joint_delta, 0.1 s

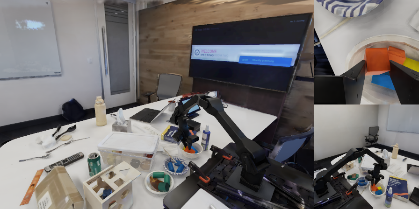R joints -17 151 110 -66 9 -91, 380 -144 79, -32 -6 -95, 92 -26 -29, 27. Camera -69 596 649, 67 -67 -33, -70 -71 3

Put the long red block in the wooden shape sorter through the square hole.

R509412466468493508493
